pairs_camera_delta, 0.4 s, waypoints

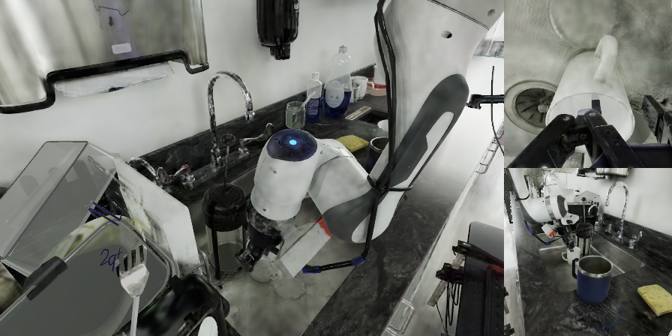R 11 211 626, -14 72 68, -70 42 -58, 46. Camera 441, -4 -84 -53

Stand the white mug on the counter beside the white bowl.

position x=-9 y=+2 z=+1 rotation rx=+0.0 ry=-0.3 rz=+1.5 grip=-46
